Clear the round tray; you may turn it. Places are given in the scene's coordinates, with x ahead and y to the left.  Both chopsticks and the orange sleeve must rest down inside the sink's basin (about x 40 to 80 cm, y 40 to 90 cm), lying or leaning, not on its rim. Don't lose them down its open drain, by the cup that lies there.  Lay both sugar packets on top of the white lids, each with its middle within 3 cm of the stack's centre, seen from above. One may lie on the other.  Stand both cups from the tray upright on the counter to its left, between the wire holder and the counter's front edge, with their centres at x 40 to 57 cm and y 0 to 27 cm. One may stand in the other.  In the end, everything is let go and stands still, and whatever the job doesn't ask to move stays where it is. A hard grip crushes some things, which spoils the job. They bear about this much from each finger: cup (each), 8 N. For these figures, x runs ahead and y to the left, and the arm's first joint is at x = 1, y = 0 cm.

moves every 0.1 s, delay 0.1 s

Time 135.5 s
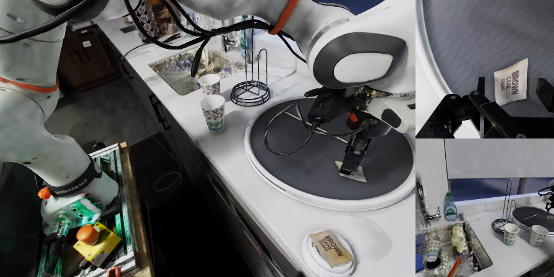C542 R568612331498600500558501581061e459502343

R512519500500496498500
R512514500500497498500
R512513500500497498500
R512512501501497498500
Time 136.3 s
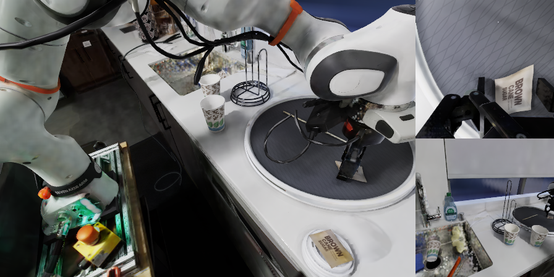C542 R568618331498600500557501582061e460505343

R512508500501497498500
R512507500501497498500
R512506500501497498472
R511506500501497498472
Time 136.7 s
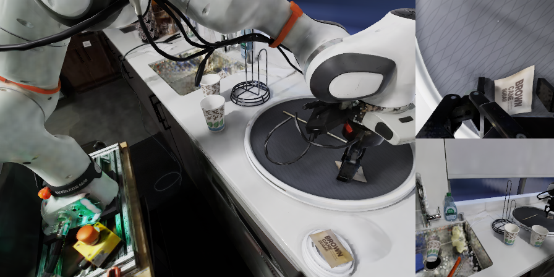C542 R569619331498600500557501582060e461505343

R508506499500498499475
R503508498500499500485
R500508499500500500489
R498508499500500501490
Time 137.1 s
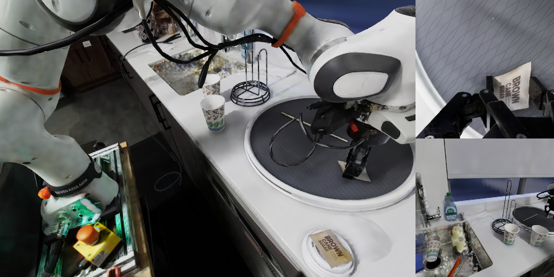C542 R572618331500600500555500583044e461507343

R498508499500500501490
R497508499
R497509499
R497509499
R497509499
R496509499
R496509499
R496509499
R496509499
R496509499
R496509499
R496509499
R496509499
R496494499
R496479499
R493468496
R490457492
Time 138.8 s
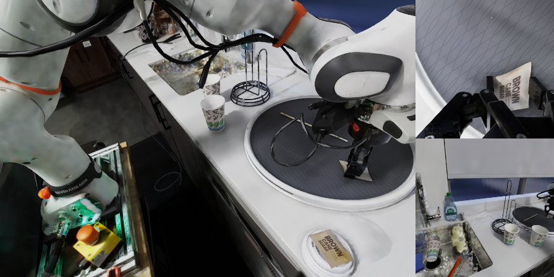C542 R573617331501600500555499583043e461506343

R479461480
R469469469
R461480462
R455488460499500503490
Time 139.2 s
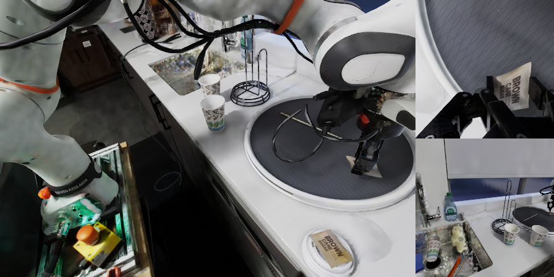C542 R572609326502600501556498583043e459502341

R454491460
R455491461
R463491473
R463490473
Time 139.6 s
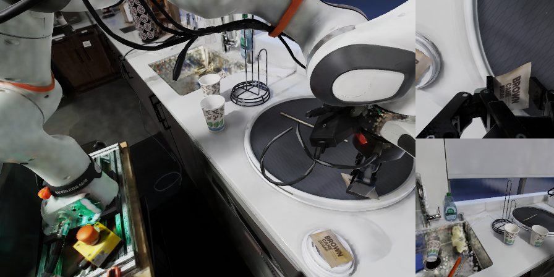C542 R563609313500600501556499583043e455497337

R462490472
R459490466
R465491473
R464490472
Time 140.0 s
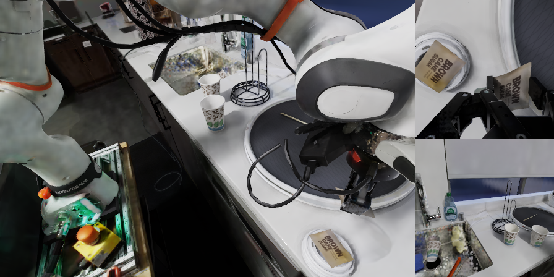C542 R556609304500600501556499583043e452493334

R463490471
R462491469
R466491474
R469495478
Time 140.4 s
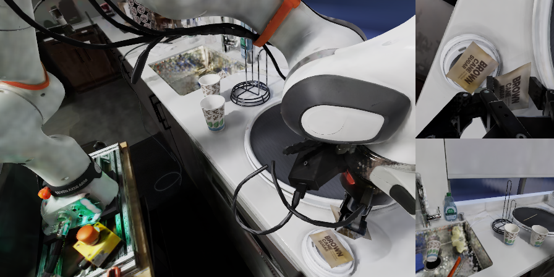C542 R549609295500600501556499583043e449490331

R472498484
R475500487
R478499491
R482500495
